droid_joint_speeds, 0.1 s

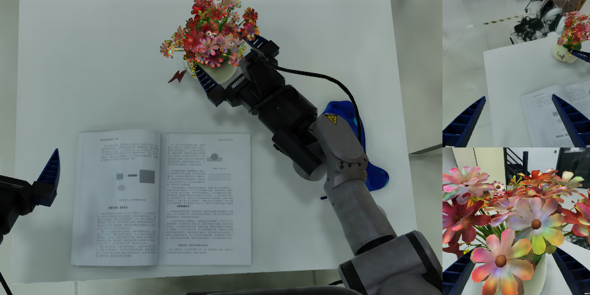R joints -29 -8 15 -49 51 -24 -32, 551 -11 79, 77 61 -20, 62 -79 -1, 102. L joints 16 14 35 -143 -125 -77 -64, 339 313 235, 79 -22 -58, -27 -96 0, 102. Camera 171 6 1043, 19 -1 -98, -6 -100 0

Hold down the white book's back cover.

[0.43, -0.61, 0.68, -0.91, -0.75, 0.44, -0.01, 0.00, 0.00, 0.00, 0.00, 0.00, 0.00, 0.00, 0.00, 0.00]
